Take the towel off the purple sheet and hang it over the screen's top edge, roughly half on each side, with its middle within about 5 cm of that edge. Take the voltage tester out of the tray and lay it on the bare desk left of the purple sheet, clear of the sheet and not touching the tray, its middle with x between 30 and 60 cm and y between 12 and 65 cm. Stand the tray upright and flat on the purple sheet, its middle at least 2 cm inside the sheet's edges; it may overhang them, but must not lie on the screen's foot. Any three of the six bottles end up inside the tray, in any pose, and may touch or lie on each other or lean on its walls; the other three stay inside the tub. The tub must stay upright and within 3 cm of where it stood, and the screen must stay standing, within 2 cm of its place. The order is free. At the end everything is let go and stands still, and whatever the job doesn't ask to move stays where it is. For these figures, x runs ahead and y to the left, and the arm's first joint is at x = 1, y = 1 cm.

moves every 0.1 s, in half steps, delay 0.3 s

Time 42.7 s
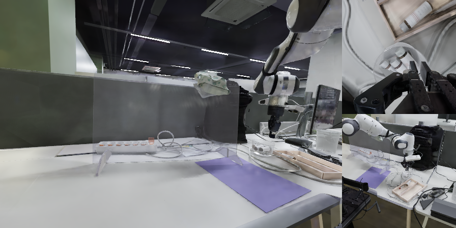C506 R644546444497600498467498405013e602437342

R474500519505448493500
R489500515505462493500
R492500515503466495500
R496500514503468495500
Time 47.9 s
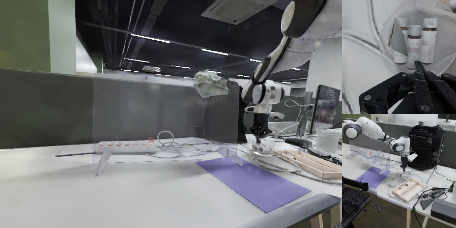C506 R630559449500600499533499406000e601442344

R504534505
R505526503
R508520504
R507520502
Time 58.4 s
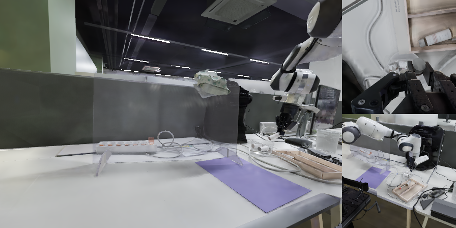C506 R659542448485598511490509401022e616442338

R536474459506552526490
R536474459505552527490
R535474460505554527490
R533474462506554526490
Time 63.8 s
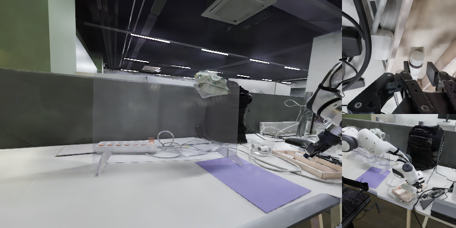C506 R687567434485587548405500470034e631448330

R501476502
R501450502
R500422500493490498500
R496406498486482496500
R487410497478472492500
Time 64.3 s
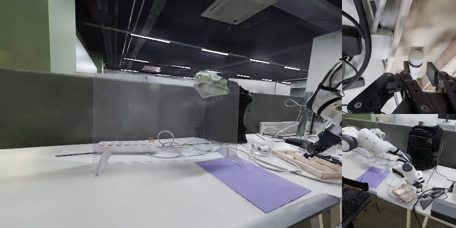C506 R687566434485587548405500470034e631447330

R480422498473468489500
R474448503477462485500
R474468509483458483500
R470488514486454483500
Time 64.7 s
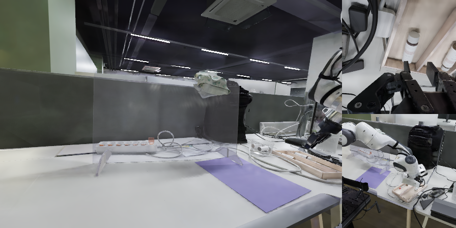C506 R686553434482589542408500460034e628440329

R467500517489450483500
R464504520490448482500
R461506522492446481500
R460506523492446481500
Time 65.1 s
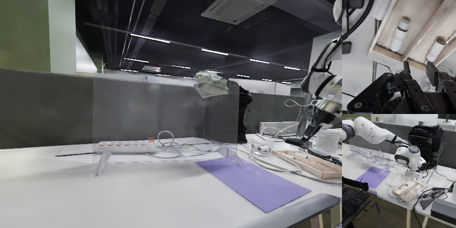C506 R680546434480593530418501443034e624436331

R458506525492446481500
R459506526492446481500
R459504526493446482500
R458504527493446482500
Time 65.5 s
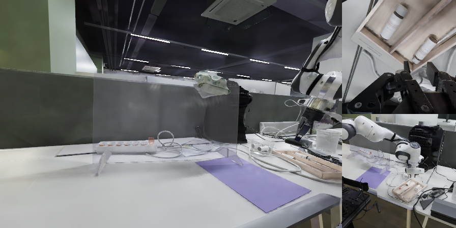C506 R671546436480596521435503424034e620436333

R459504529493446482500
R459506529493446482500
R459506532493446482500
R459506532493446482500
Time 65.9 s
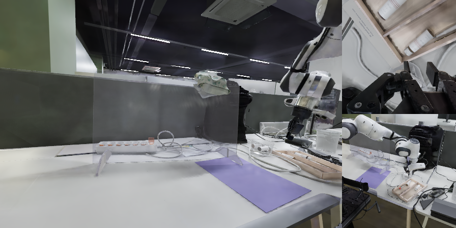C506 R662546439482598513457504410034e616436335

R459508532493446482500
R459508535493446482500
R461510535494448484500
R477510532497462487500
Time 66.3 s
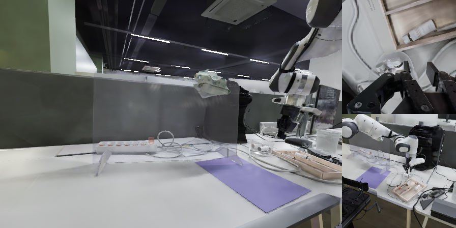C506 R653545441487599505482502402034e612436338

R482512531497466487500
R488514529497468490500
R488514529497468490500
R492512528498474491500
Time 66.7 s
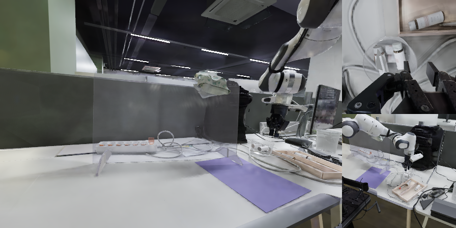C506 R645544443492600499505499400034e608436340

R495512528499478490500
R496512527499480490500
R496512527499480493500
R495512528499480493500
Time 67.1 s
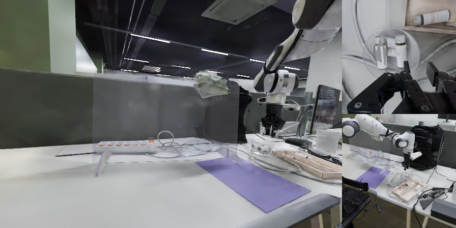C506 R641544444496600496518497402034e605437341

R495512528499480493500
R496512527499482493500
R502514524499488493500
R506514523501492494500
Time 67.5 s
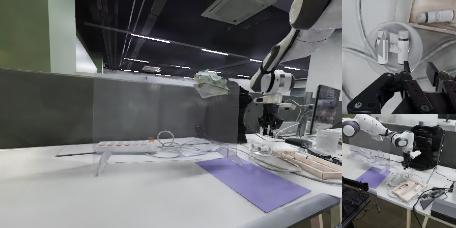C506 R639544445498600495526495404034e604437341

R511514522502494496500
R514512523502494496500
R514512523502496496500
R514512523502496496500
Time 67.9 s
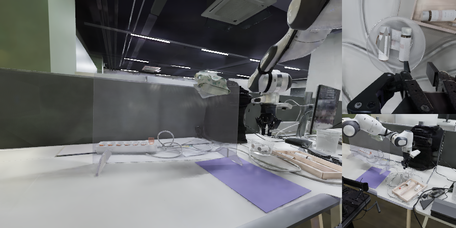C506 R637544446500600494530494405034e603437342

R511510522
R510504521
R508496516
R506490510
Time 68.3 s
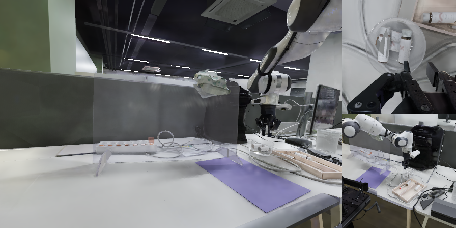C506 R638546446501600493532493406034e603439342

R501490504
R497494500
R496498498
R496500495
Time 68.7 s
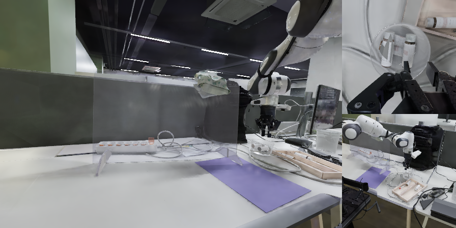C506 R639546448502600495533494406034e604442343

R498500494
R499500496
R499500496
R499500496
R499500496
R499500496
R499500496
R499500496
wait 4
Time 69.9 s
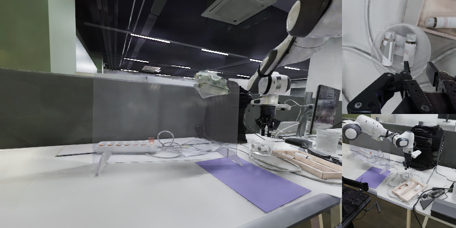C506 R639546448501600495533494406034e604442343

R500496500
R503516503500506500500
R505538506500510500500
R506552510500512500500
R507564515502512499500
R508552519503510497500
R508536525504506499500
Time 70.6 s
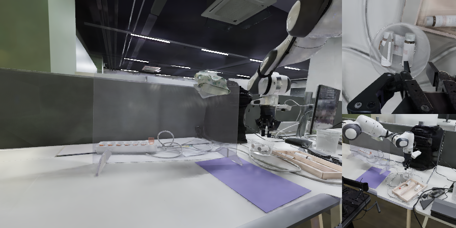C506 R639547448501600494530494405034e604442343

R509520526
R507512528
R509510526
R508512525
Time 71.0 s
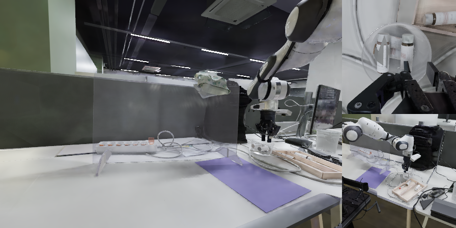C506 R639553446501600492526492404034e604445344

R506526523
R505536519
R503528516
R500526513
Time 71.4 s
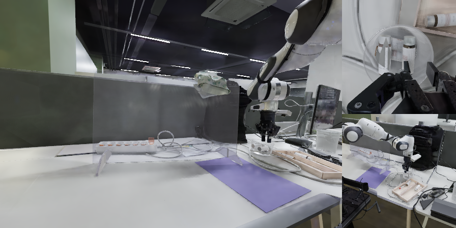C506 R640554447501600493526493404034e605446345

R501522510
R502520509
R502514509
R502512509
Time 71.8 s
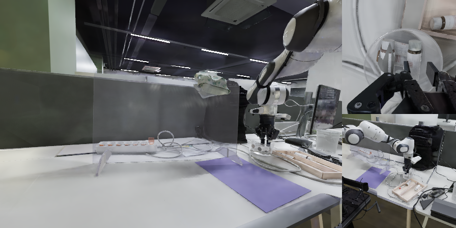C506 R640560448501600493526493404034e605451346

R501512507
R501512507
R501514507
R502512506
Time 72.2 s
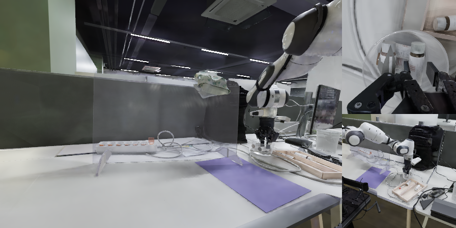C506 R640563448501600493526493404034e605453346

R502506506
R502502506
R502498506
R502498506
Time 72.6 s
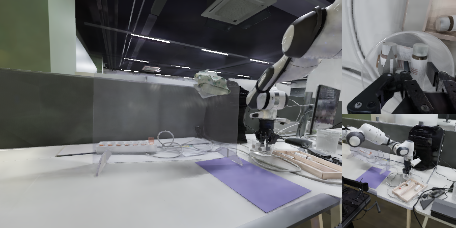C506 R640566448501600494526493404034e605454347

R502498506503500500467
R501498504503500500467
R499498506503500500470
R498496504501500502477
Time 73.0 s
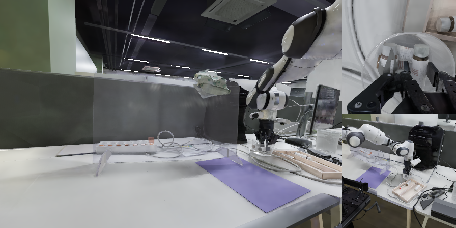C506 R640566449501600494526494404032e605455347

R497498503501500502477
R497498503501500502477
R497498503
hold
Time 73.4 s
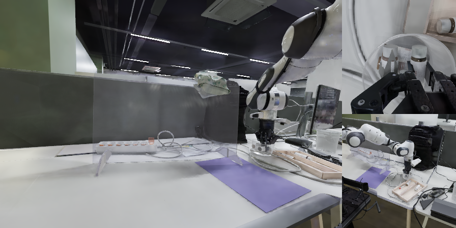C506 R640566449502600494525494403023e605455347

hold
hold
hold
hold
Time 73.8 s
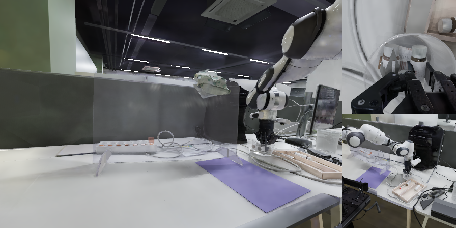C506 R640566449501600495525495403022e605454347

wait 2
R500480500
R500462500
R500444500
R499430498
R498414491
R497402484
R511414467494510502490
R524430451494522502490
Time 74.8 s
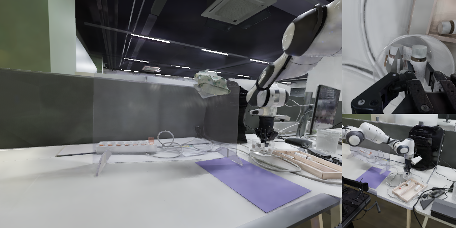C506 R641560452502600497525497403022e605452346

R545458429494536502490
R559480412494546502490
R542492423495538504490
R544496424498540501490
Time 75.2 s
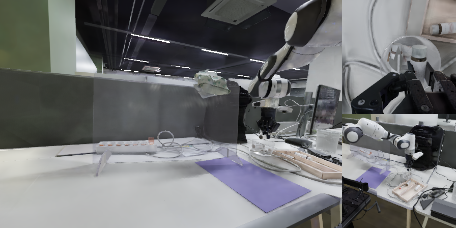C506 R644548451502600498519497402022e606446344

R545496426498544501490
R530494439500536500490
R536492434500538500490
R542492428501544502490
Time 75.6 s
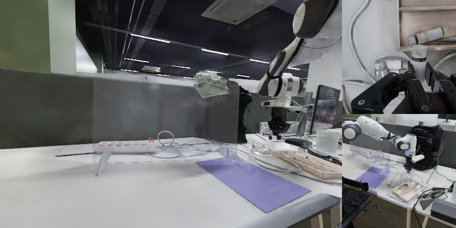C506 R653548443501600496502496400022e608441342

R530490439501534502490
R539490434501538502490
R543492430501544502490
R529492442500536500490
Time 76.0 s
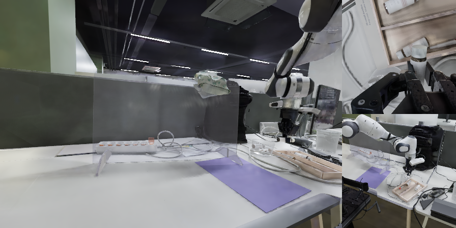C506 R660549436501600497484497401022e610437339

R535492436500538500490
R540494433501542502490
R528492446501534502490
R535492439501538502490
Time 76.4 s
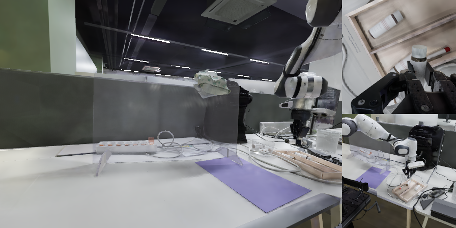C506 R668549429501600498466498406022e612434337

R541492434501544502490
R528492446501536502490
R532498442501538502490
R534502441501542502490
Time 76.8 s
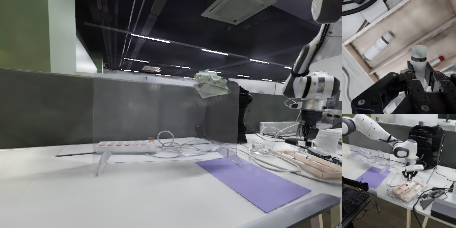C506 R676549423500600498450499413022e614432335

R535514439501550502490
R536522441501554502490
R527540448501554502490
R522556458500554500490
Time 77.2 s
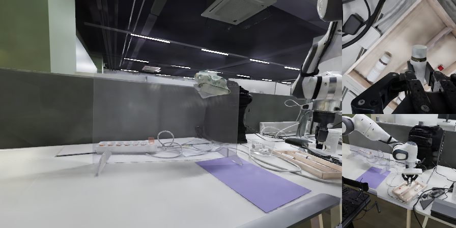C506 R683550416500600499434500424022e616431333

R511548473500540500490
R503556482500534500490
R499554490500530500490
R498552491500528500490
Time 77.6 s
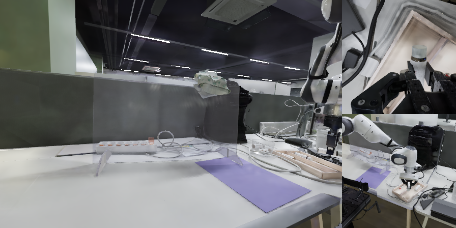C506 R689555409500600500418500443022e618432332

R498548494498520501490
R497542497498514501490
R497534500500508500490
R500522503499506498490
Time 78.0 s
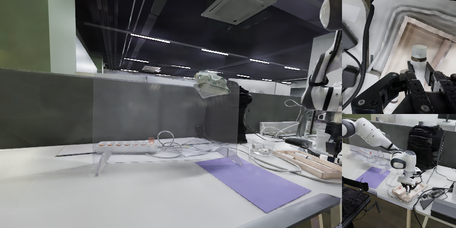C506 R690562407500600500411500455022e619436334

R499520506
R499520506
R499522506
R499524506
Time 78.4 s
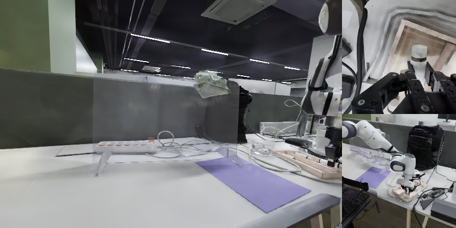C506 R690567406500600500409500458022e619438335

R499522506
R498516507
R498512507
R498508507
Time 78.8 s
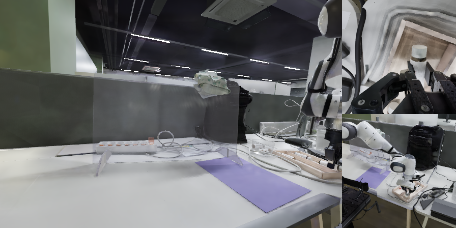C506 R690569406500600500409500459022e620440335

R497506505
R497506505500504500514
R497506505500504500511
R497506505500502500511
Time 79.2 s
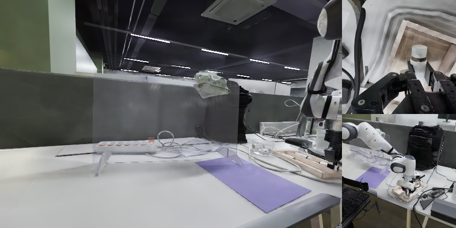C506 R690570406500600499409500459022e620441335

R498504504
hold
hold
hold
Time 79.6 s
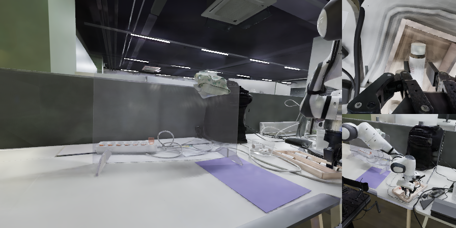C506 R690571407500600500408500460034e620441336

hold
hold
hold
hold
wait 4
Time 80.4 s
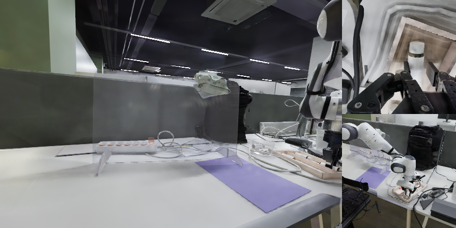C506 R690571407500600500408500460034e620441336

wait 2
R497478500
R499458498
R493432501
R486412502
R469410503498514504500
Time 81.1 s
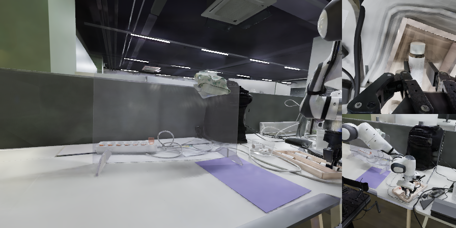C506 R690570407500600500409500460034e620441335

R452416501497528505500
R436430504495538504500
R426442505495542504500
R426452502495540504500
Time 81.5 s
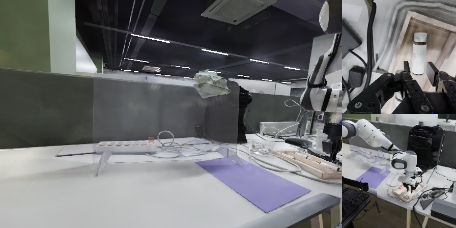C506 R691561411501600502407502463034e619437334

R432458497495538504500
R450468487495526504500
R465478480497516505500
R477484475497508505500
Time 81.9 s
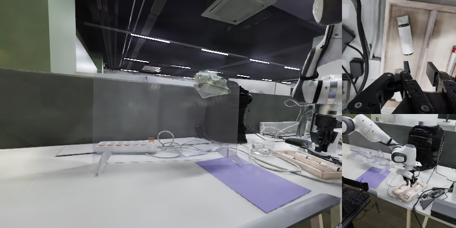C506 R683553416502600502402502481034e614432334

R481488474498506507500
R482488476498504507500
R479488478498504507500
R480488483497502505500
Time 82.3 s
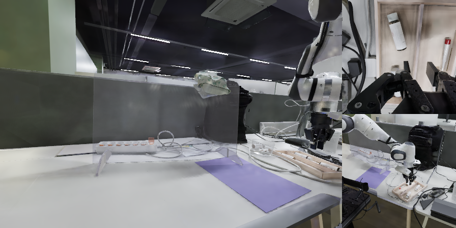C506 R680551417503600501401503488034e611430335

R484490490
R491494495
R496500498
hold
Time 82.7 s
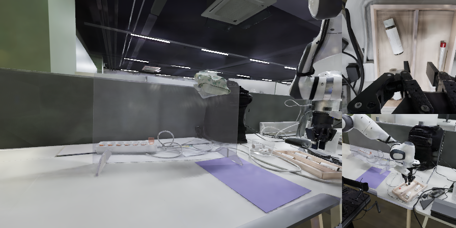C506 R679550414501600500400501491034e610429334

R504504502
R505504503
R505502503
R504502505
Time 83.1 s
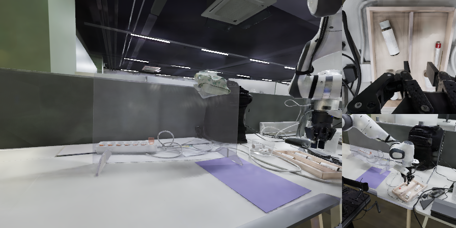C506 R677549414500600499400500491034e609427334

R504502505
R504502505
R504502505
R504502505
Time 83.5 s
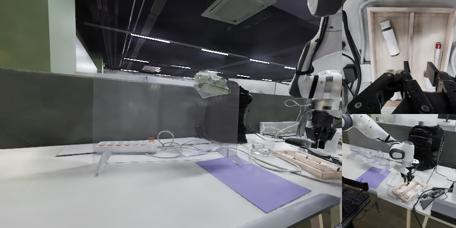C506 R678549413500600499400500490034e609427334

R504502505
R504502505
R504502505
R504502505
R504504505
R503504503
R503504503
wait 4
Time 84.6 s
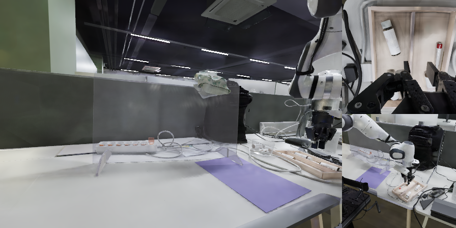C506 R678549414500600499400500490034e609428334

hold
R496518514
R496538527
R495560541
R496572548
R499560543
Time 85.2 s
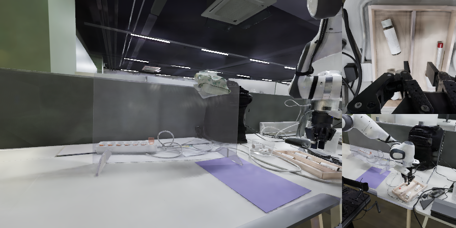C506 R678551415500600499401500490034e610430335

R504554536
R506546529
R508532522
R506530516
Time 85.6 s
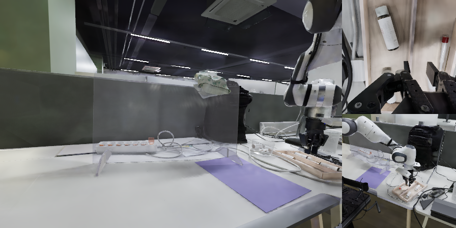C506 R676559419499600499401499488034e611436338

R505528512
R503526510
R504520507
R504518507
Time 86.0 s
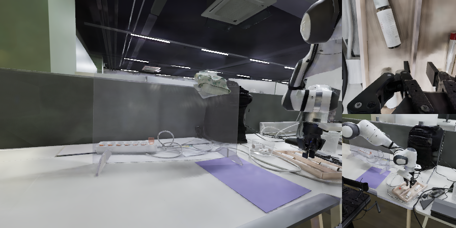C506 R677565422499600499401499488034e612442340

R504518507
R504520507
R504522507
R504518507
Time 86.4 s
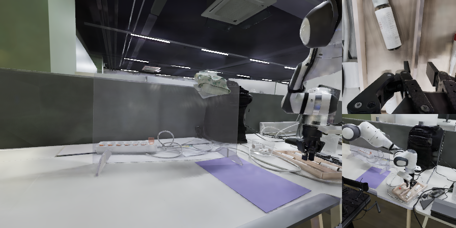C506 R677568422499600499401499488034e613444341

R504512507
R502506509
R502502509
R501502507
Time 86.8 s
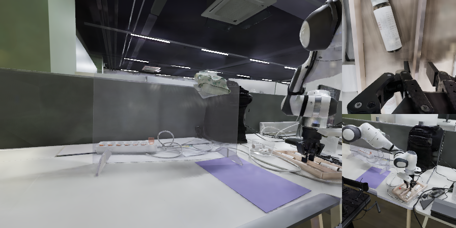C506 R677570422499600498401499488034e613446341

R501502504503502497467
R501502502502500499467
R500502497500500500470
R499500496500500500479
